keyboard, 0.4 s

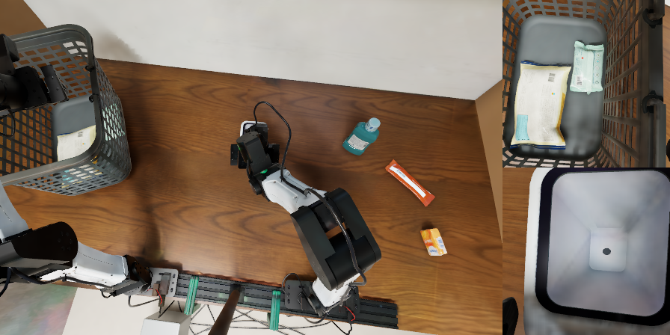R 8 740 349, -11 70 71, 99 11 5, 97. L -440 444 329, -20 83 52, 93 0 36, 96. Camera 800, 1 93 36, 100 -1 0

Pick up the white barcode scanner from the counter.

R> d1 f7 w9 e5 l5 L> f1
